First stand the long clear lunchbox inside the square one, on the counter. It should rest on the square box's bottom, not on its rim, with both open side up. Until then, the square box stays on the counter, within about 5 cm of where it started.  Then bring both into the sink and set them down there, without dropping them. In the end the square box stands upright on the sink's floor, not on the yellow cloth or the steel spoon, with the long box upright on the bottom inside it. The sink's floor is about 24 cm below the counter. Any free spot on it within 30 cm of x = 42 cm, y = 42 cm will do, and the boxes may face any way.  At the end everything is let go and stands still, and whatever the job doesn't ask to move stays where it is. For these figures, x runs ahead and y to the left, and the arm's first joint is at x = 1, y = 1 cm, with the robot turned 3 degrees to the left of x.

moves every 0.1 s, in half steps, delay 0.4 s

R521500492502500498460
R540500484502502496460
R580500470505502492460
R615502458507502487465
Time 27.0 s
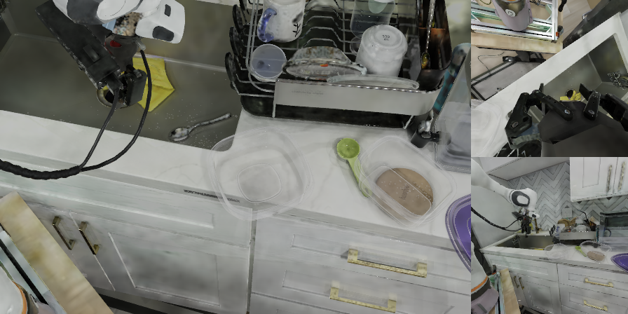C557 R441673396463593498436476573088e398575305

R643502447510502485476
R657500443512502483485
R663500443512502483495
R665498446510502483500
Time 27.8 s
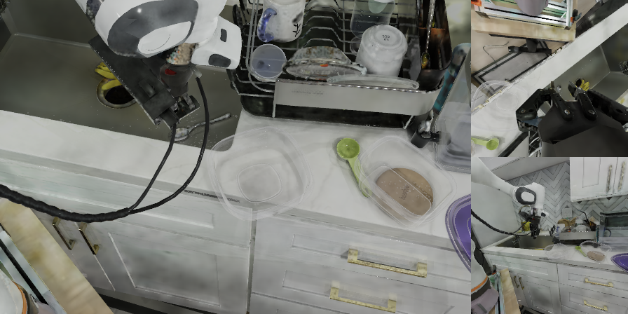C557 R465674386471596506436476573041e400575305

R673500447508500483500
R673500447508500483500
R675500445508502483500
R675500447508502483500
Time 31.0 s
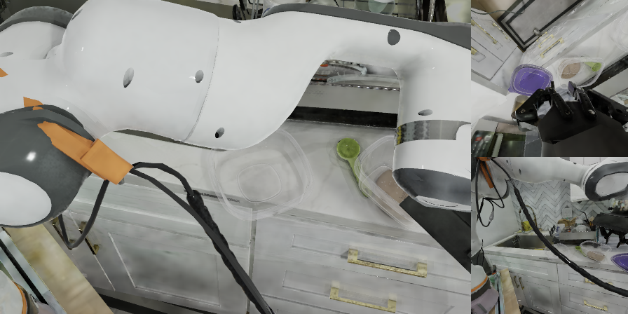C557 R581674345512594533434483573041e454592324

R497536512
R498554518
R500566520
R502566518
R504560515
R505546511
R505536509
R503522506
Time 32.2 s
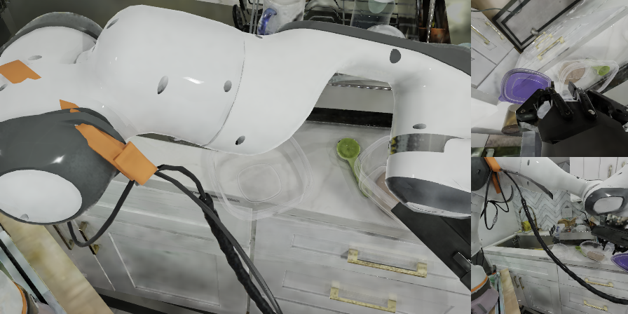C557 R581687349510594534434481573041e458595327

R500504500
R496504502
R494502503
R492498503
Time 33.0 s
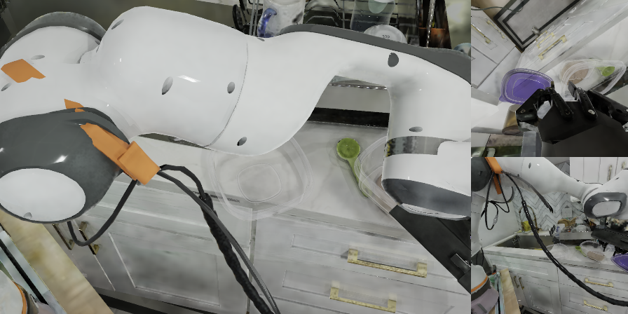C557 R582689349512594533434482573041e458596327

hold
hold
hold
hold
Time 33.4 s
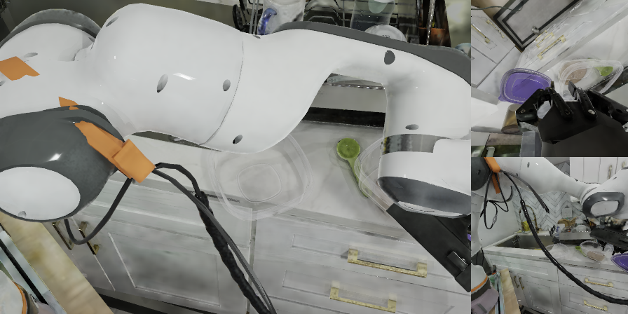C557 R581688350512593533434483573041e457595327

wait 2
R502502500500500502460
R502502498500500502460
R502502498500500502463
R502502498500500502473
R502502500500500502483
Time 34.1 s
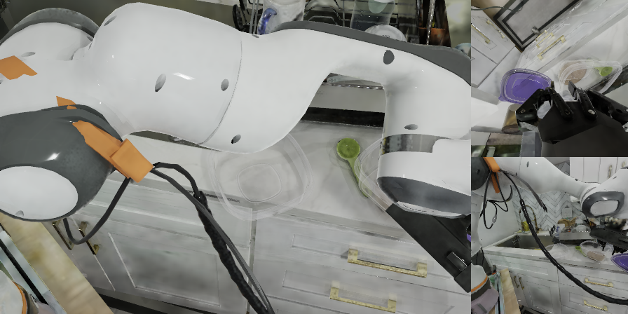C557 R581688350512593533434483573039e457595327

R502502500500500502489
R502502500500500502489
R502502500500500502489
hold
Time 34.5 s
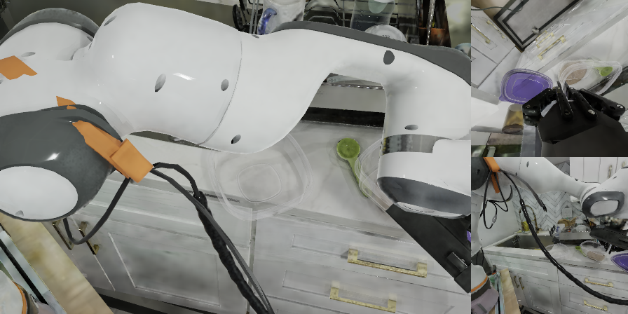C557 R581688350512593533434483573011e457595327

hold
hold
hold
R494482495
R487460491500504500490
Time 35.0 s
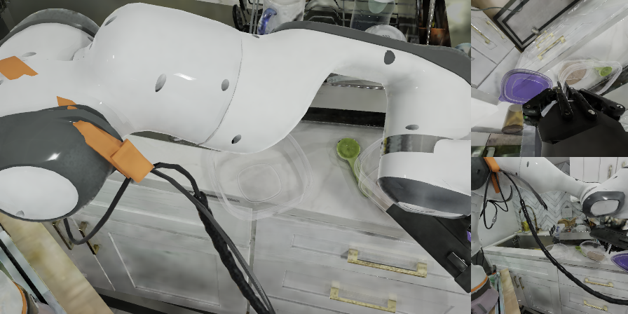C557 R581688350512593533434482573011e457595327

R467426486500506500490
R448396482500508498490
R399394487498514500490
R356406492500520500490
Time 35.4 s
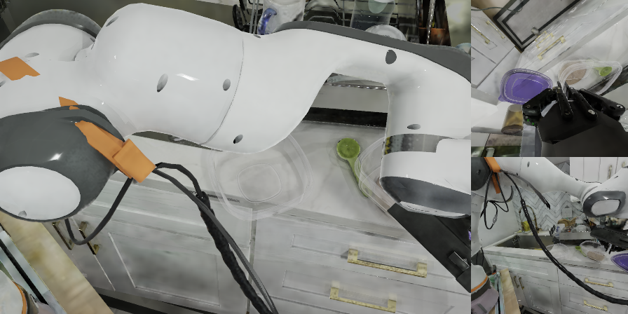C557 R581688350511594533434482573011e457595327

R312440504500524500490
R292468511502524498490
R281492518502526496490
R276504522502526496490
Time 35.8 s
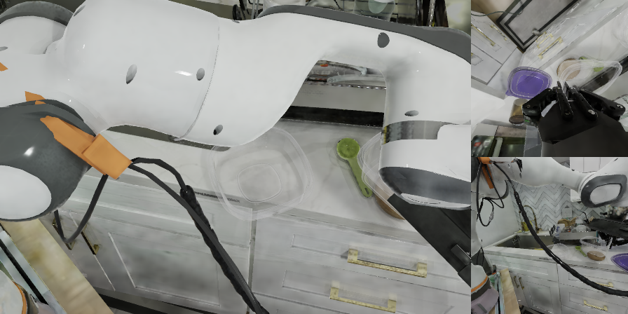C557 R578677347513594532438483576011e451590325

R288506523501528494490
R302506525501526494490
R329502521501524492490
R351502518501520490490
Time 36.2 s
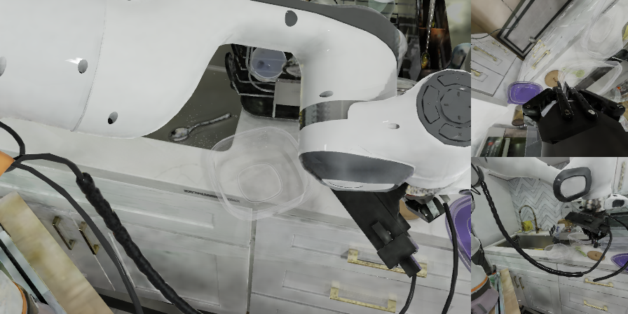C557 R559671348515594530447482583011e433579319

R382502509501516490490
R405502502501512490490
R436500495499508490490
R461500492499504490490
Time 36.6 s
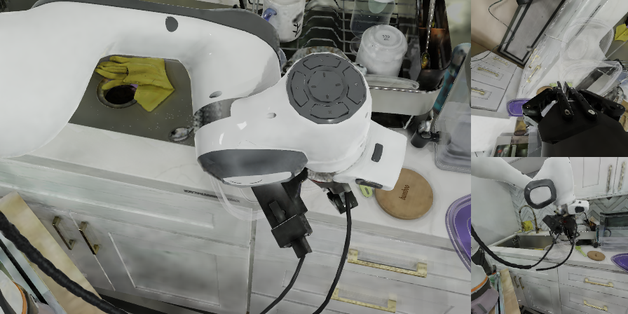C557 R531673353517595527460481590011e410575308

R477500491497502492490
R485500492497502492490
R487502493497502492490
R487502494497500492490
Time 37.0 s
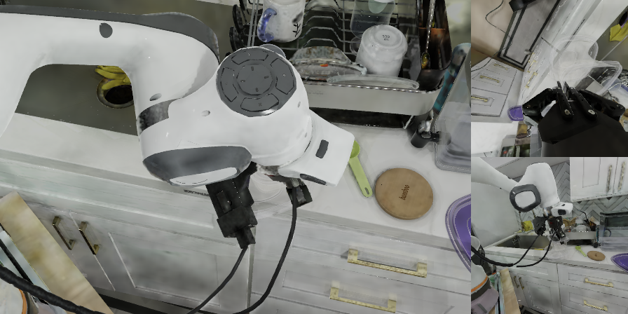C557 R519673355519594528465480592011e399575303

R486500496499500494490
R488498497
R494496497
hold
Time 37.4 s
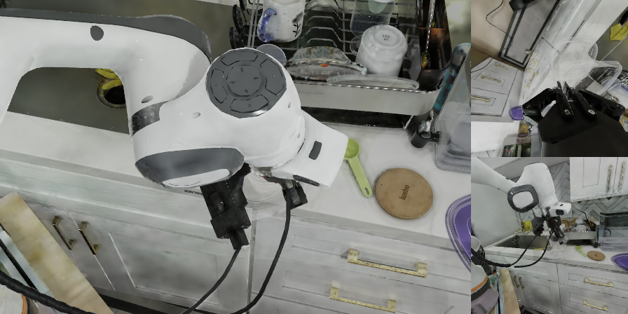C557 R519673354521594527466481592011e397575302

hold
hold
R504502500
R504502502
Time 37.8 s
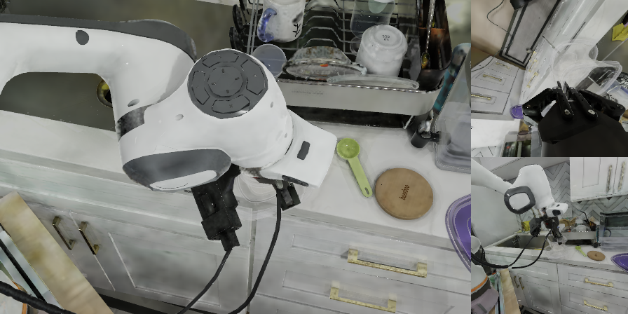C557 R517673353523594527465482592011e394576301

R504504502
R504502502
R504502502
R504502500
R504502502
R504502502
R504500502
R504498502
R504496502
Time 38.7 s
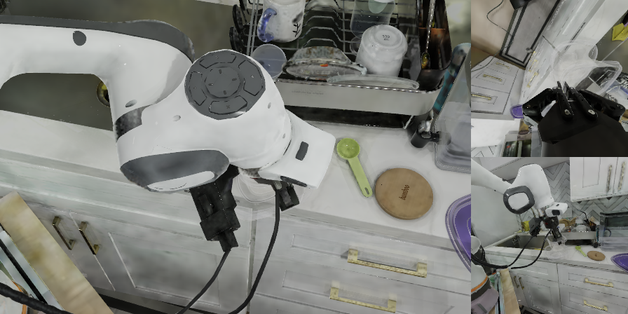C557 R516673353523594527465482592011e394576301

R504496502
hold
hold
hold
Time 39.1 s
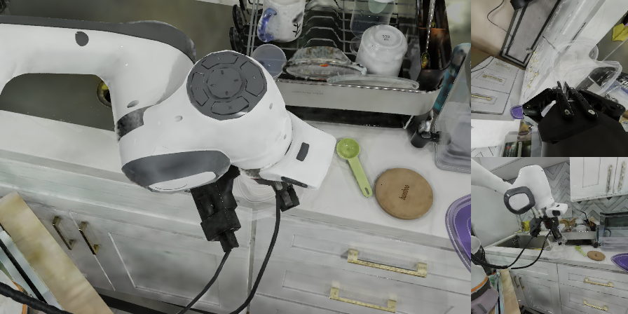C557 R517673353523594526466482592011e394576301

hold
hold
R502516504500496500490
R505534507500492500490
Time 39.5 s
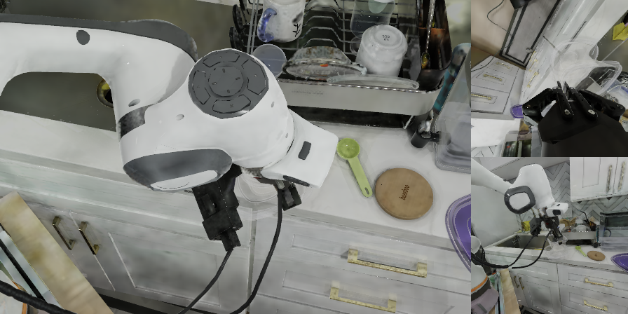C557 R517673353523594526466482592011e395576302

R507550507500490500490
R509564507500488498490
R506566505502490498490
R502564504502494498490
R498554502
R496546502
R494536501
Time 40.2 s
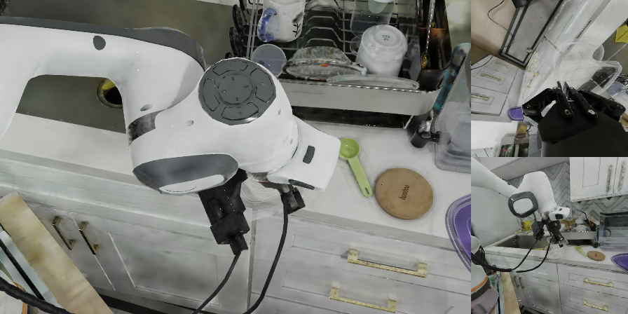C557 R519679354522594526463484591011e399575303

R494530499
R492520499
R492512499
R492506499
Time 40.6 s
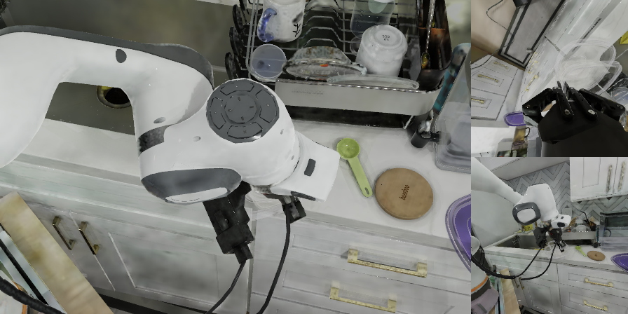C557 R519686355522594525462484591011e404575305

R492504499
R492504499
R492504499
R492502499
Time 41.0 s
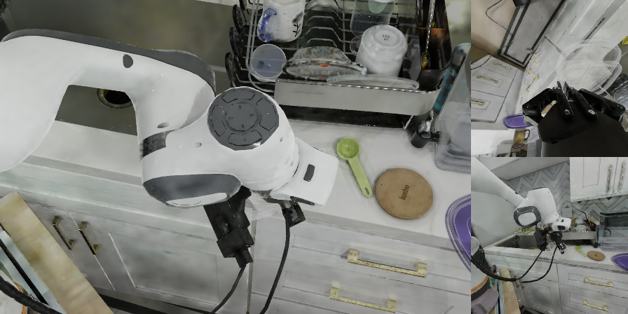C557 R520689355522594525462484591011e406575306

R492502499
R492502501
R492500501
R494500499
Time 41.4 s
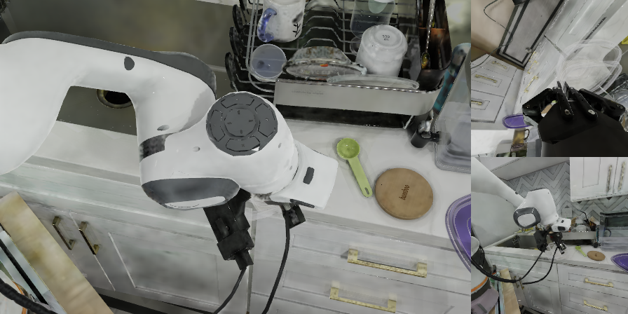C557 R520689355522594527461483591011e406575306

R496500500
hold
hold
hold
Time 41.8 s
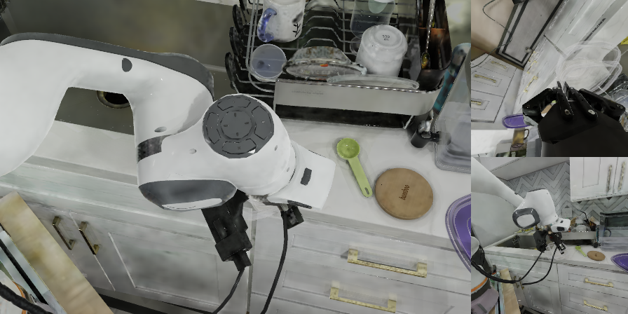C557 R519689355523593527461483590011e405575305

hold
R500500500500500502535
R500500500500500502535
R500502500500500502534
R502500500500500502524
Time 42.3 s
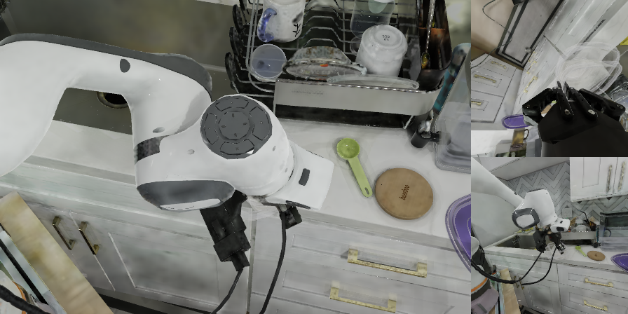C557 R518690355523593527461483590011e405575305

R502504498497500508515
R500510496494500515505
R501518494489498527500
R505524490484500534500
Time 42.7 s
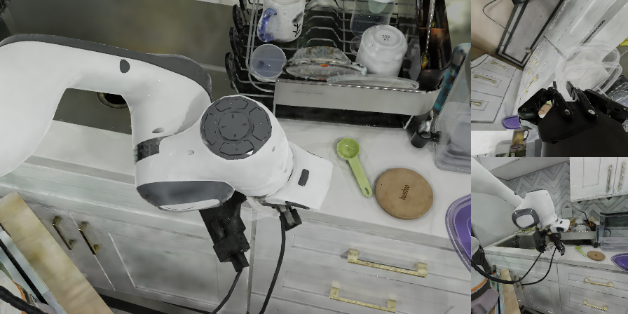C557 R518690355522594527460483590036e405575305

R512528485482500536500
R518530484480502534500
R520528484481504528500
R520524484483504522500
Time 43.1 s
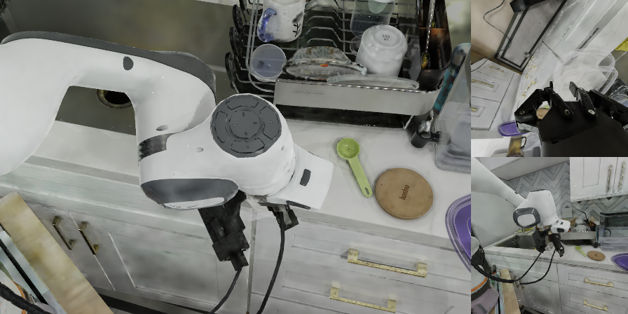C557 R515691355514595527460481590046e406575306

R520516486486504515500
R517508488491504509500
R517502488491506505500
R515498488494506503500
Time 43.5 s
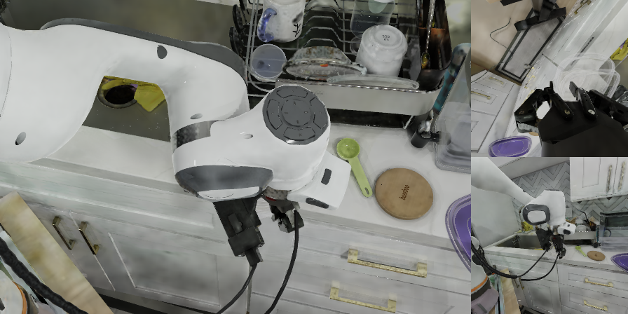C557 R514695354499598521461480590046e413575310

R513498487494506503500
R513498487494504503500
R511500489494504503500
R509502495
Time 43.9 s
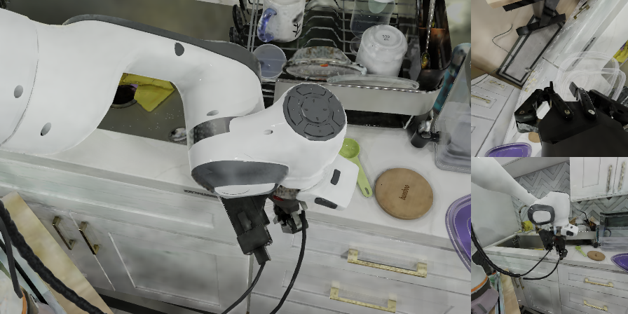C557 R515697354495598519462481590046e417575313

R504502498
R502502502
hold
hold
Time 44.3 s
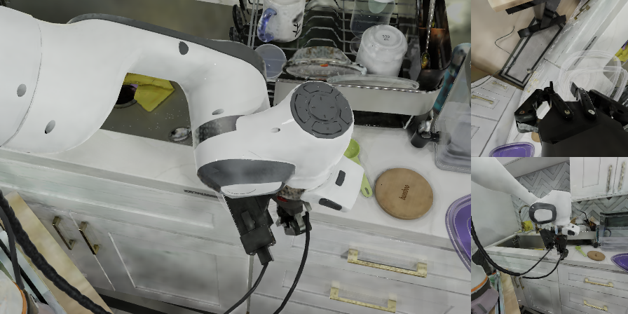C557 R516696352494598517464482592046e418575313

hold
hold
hold
hold
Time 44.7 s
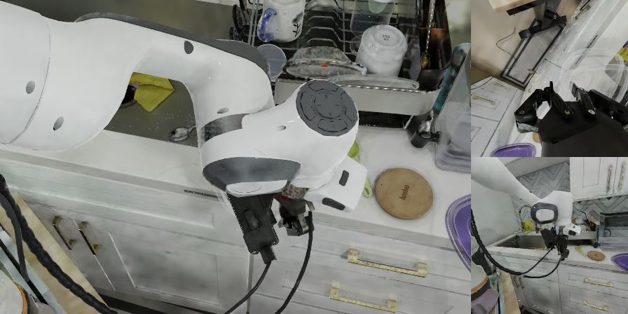C557 R517697352493599516465483592046e419576314

R498498500502500498460
R498498500502500498460
R498498500502500498460
R498498502502500498467
R498498502502500498477
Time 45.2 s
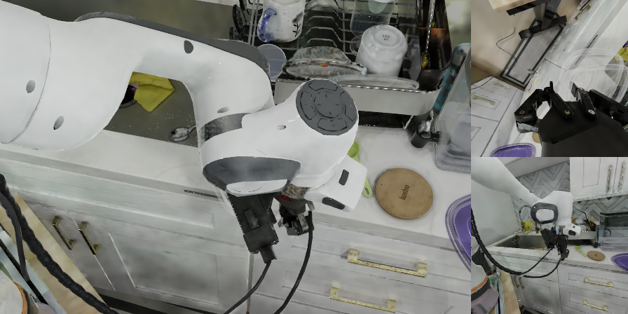C557 R517697353493599516465483592046e419576314

R498498502502500498485
R498498502502500498486
R498498502502500498486
hold
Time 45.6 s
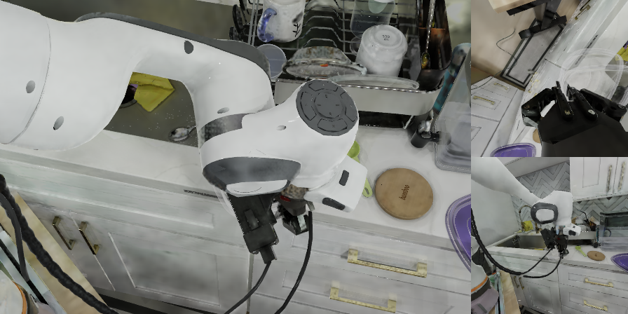C557 R517697352493599516465483592015e419576314

hold
hold
hold
R490484503500494500490
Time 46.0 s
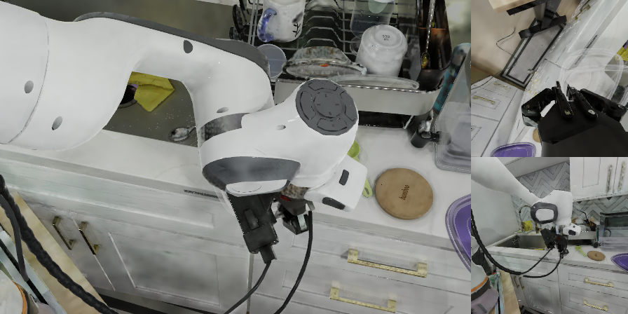C557 R517696352494599516465483592015e419576314

R479466506500490500490
R440456520500480500490
R400454529500470500490
R360462543498462502490
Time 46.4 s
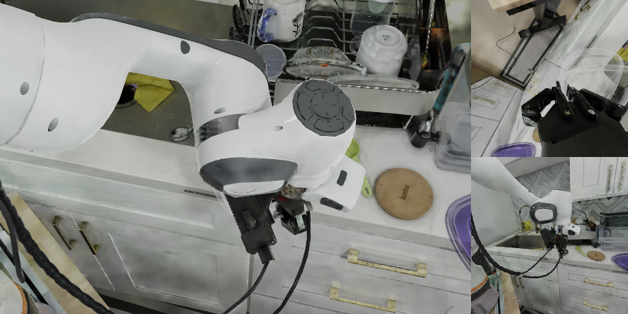C557 R516696352494599516465483592015e418575313

R338470551498458502490
R340478567496454502490
R353484578496452500490
R383490592496442500490
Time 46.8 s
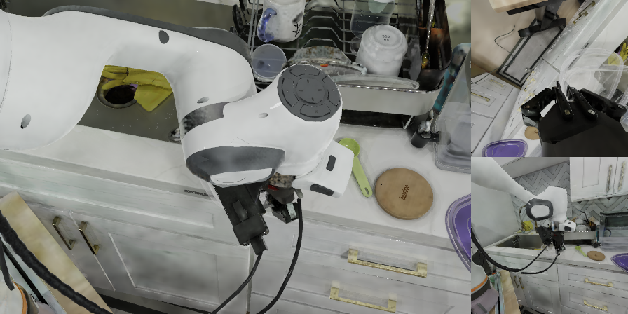C557 R512692355494598517459482589015e414575311

R411496599496434500490
R429500613496428502490
R440504624496426504490
R444504643496424504490
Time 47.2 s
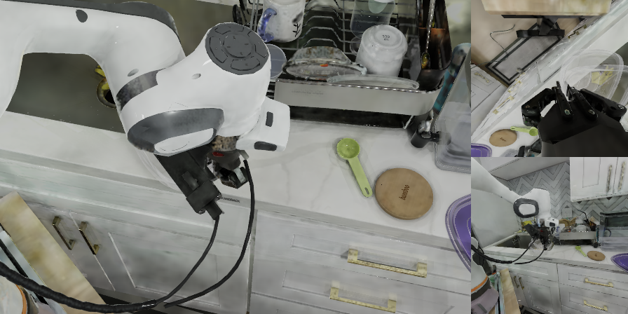C557 R488688368490598515438482576015e400575304

R447508657495424506490
R444510667493426507490
R441512671493426507490
R439514670493428507490
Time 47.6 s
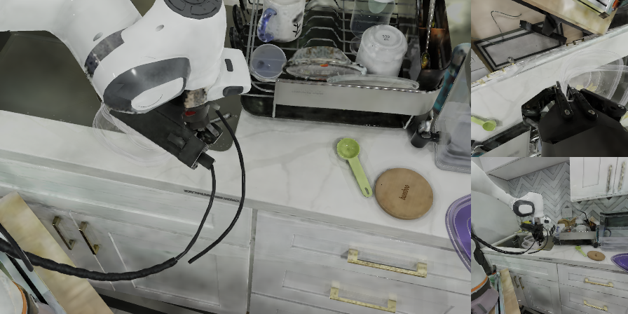C557 R475688384488599511415484550015e400575305

R435514670493428507490
R439514656493434507490
R442514645491438507490
R452512624491448505490
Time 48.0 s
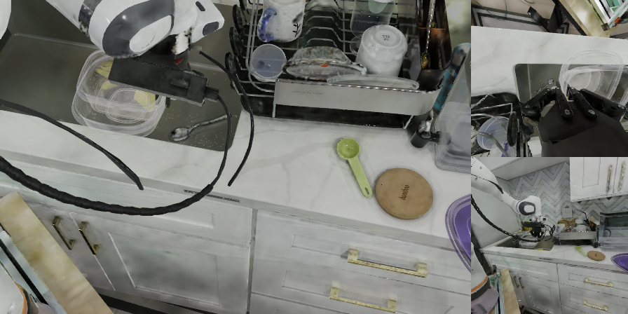C557 R465688406487599506402486516015e407575315

R462512607492454503490
R475510584492464501490
R483510567492470501490
R493508544492480501490
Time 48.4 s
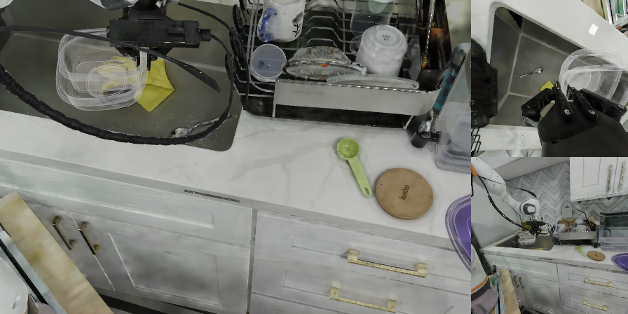C557 R453689427484599501403484484015e414576328

R501506526492488501490
R506506515492492499490
R507504509492494499490
R507504507492496499490
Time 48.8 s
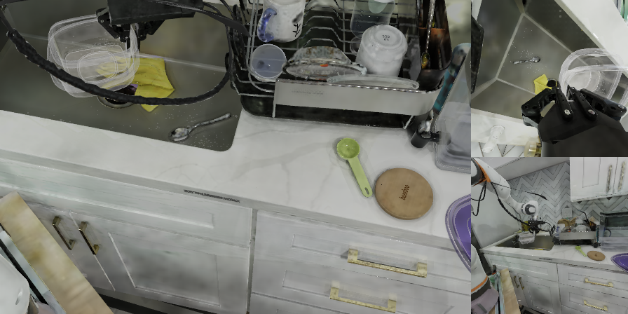C557 R448690439483599499407484468015e417579336

R505504507492496499490
R505506509492496499490
R503506508
R501504506
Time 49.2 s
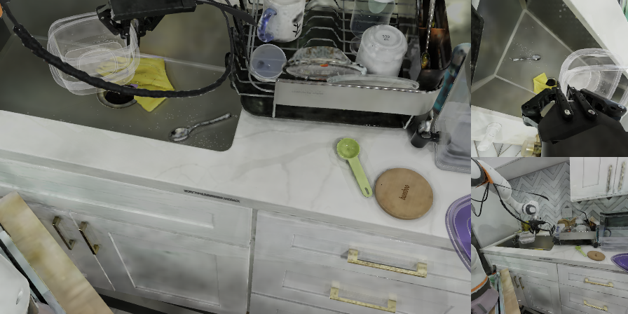C557 R447690440483599498408484465015e418580339

hold
hold
R500496496
R498496496
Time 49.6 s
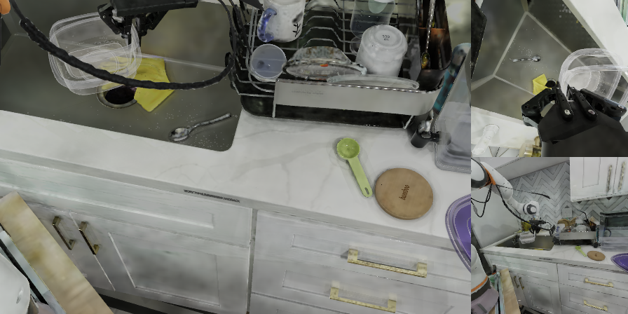C557 R448691441484598494409483463015e419581341

R498498496
R498498496
R498498496
R498498496
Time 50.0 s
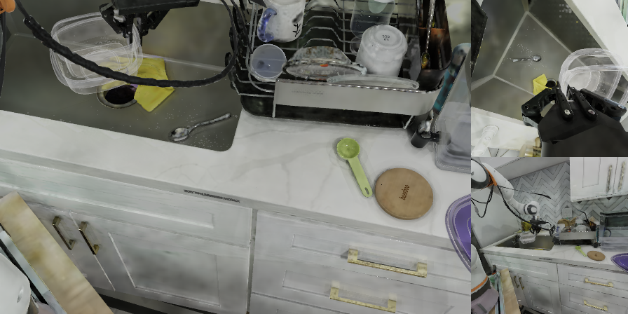C557 R448691442483598493409482463015e419581342

R498498496
R498498496
R498518500502494500490
R496538504500488500490
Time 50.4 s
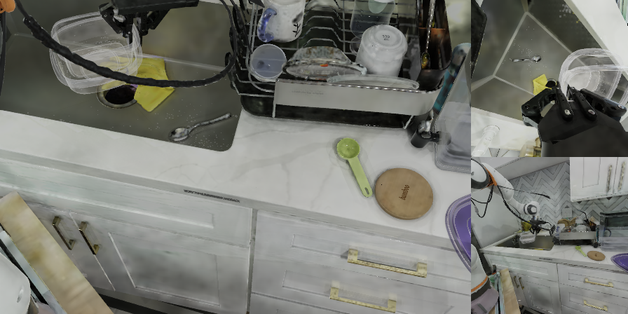C557 R448691442484598493408482464015e419582342

R493580511500474502490
R491616523500464502490
R490648535502456502490
R487664541502452504490
R485662543502452504490
R487652543502454504490
R489638545502456504490
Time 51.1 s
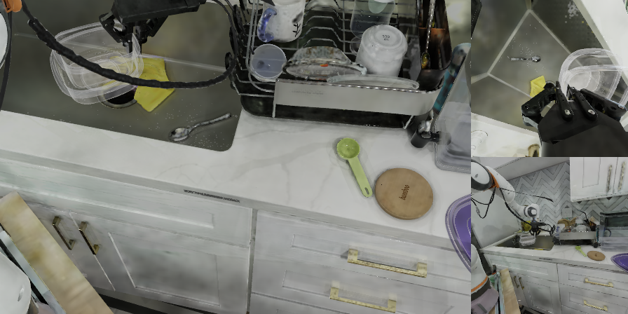C557 R447696441484598491412482457015e420583344

R489626547504458504490
R489616545504462504490
R489610543504466504490
R494604538504476504490
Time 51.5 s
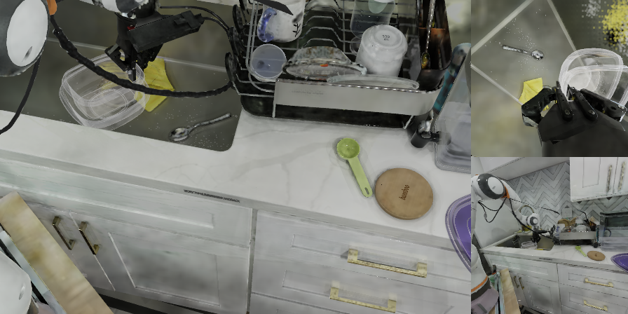C557 R444721444486598485425480437015e425591357

R496598534503484506490
R499590528503490506490
R501582526504494504490
R503572525504496504490
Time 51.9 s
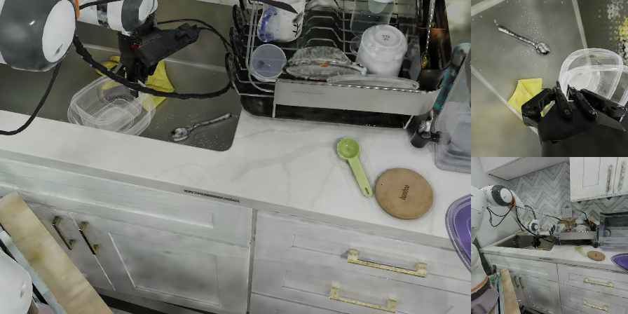C557 R443735446489598481436479426015e428598365

R504564523504496502490
R504554523504496502490
R504548521504496502490
R504536521506498503490
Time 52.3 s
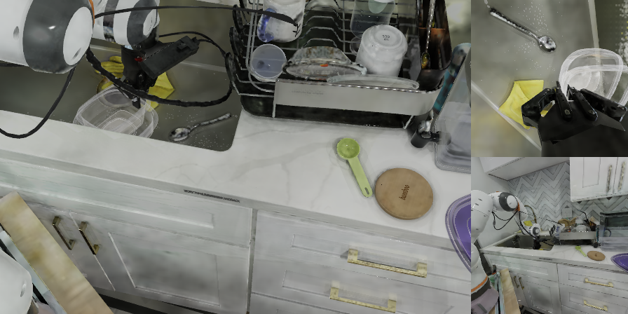C557 R442748447488597480440477424015e430606371

R504528519506498503490
R504520519506498503490
R504518517506498503490
R502516516506498503490
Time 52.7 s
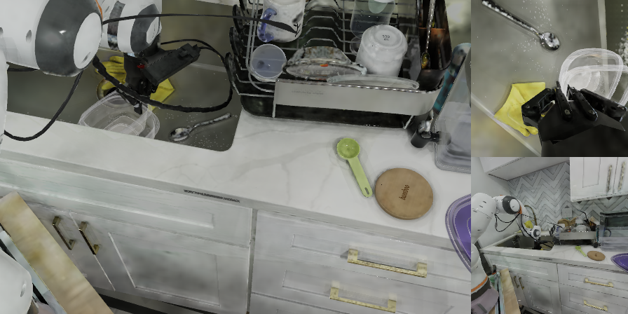C557 R442753448488597479440476423015e431610374

R502518514506496503490
R501516512
R501512508
R502508504
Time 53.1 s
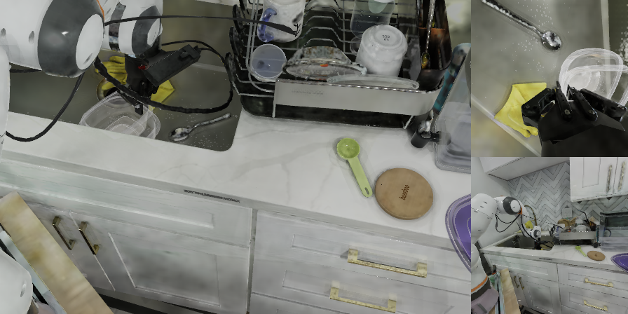C557 R442754448488597479440476423015e432611375

hold
hold
hold
R496498500
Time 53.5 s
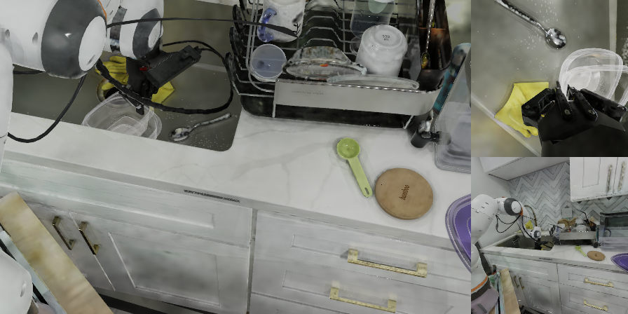C557 R442756450488597481442477422015e432612375

R494498499
R494498499
R494498499
R494498499
